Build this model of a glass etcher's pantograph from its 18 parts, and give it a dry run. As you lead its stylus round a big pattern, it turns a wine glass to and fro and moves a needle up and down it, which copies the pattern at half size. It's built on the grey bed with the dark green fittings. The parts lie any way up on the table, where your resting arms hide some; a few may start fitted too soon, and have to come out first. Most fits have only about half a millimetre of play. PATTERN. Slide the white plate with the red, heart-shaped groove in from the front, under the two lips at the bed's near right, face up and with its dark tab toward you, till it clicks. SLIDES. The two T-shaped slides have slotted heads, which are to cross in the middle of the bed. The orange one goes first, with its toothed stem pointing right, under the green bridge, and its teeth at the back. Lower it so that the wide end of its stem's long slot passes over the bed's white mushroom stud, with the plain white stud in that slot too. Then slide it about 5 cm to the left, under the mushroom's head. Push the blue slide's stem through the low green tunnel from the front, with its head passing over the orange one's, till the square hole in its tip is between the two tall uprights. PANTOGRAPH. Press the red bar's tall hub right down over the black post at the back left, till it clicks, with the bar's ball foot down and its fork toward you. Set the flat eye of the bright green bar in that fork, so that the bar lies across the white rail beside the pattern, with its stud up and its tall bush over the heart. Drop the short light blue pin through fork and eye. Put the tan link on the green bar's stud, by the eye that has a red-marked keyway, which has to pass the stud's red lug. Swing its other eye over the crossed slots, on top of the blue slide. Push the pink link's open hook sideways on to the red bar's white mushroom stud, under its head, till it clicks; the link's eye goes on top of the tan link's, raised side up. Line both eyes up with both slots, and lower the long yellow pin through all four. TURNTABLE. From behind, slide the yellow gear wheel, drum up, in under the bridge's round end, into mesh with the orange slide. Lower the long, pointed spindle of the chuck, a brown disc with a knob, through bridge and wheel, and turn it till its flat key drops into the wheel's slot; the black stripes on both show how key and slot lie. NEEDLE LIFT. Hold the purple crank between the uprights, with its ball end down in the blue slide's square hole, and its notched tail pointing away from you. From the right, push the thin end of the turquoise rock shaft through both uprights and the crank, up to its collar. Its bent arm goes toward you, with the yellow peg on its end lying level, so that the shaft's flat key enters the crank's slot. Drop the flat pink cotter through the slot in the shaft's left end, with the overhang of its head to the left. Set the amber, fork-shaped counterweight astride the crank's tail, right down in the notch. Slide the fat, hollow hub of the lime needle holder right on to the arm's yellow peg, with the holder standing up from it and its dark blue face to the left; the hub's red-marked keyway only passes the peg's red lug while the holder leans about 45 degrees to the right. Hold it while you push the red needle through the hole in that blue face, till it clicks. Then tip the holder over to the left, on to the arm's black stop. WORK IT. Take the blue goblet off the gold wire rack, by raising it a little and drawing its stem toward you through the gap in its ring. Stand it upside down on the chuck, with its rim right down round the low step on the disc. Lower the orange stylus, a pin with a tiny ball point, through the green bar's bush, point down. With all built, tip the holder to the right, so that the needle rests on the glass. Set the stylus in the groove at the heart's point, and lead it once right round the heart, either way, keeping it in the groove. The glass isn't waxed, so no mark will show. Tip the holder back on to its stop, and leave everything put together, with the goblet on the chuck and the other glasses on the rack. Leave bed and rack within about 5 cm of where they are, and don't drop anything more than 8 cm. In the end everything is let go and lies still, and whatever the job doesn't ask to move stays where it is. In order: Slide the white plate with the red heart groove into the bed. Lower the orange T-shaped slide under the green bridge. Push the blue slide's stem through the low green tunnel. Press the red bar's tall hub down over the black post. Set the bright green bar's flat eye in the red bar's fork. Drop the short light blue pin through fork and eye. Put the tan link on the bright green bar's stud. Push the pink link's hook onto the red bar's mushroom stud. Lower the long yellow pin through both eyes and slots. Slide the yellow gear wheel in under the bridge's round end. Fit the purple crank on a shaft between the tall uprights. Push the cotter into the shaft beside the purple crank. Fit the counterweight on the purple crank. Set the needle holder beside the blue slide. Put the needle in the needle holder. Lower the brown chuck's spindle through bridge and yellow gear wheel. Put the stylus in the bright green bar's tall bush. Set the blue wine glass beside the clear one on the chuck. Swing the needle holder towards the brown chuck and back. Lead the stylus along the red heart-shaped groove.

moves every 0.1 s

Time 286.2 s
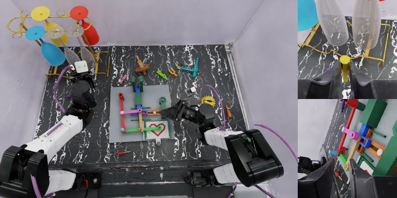C568 R515680309412513546532587537024 L426663348467514593594515530014

L535491497510503497490
L530493496509502497490
L534494494509502496490
L535494491509502495490
